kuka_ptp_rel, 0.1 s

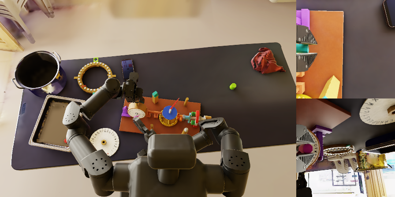R joints -52 -17 118 -116 1 67 -39, 341 152 101, 75 63 -22, 24 5 97, 20. L joints -63 40 -71 -82 143 54 72, 464 138 74, 4 -7 -100, -11 -99 7, 18. Camera -47 52 1351, 39 2 -92, 1 -100 -2

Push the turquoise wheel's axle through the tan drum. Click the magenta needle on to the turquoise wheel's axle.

R: GRIP(0.0)
L: PTP_REL {A1 -0.32, A2 -0.57, A3 -0.13, A4 1.25, A5 -0.15, A6 0.63, A7 -0.35}
L: GRIP(0.0)
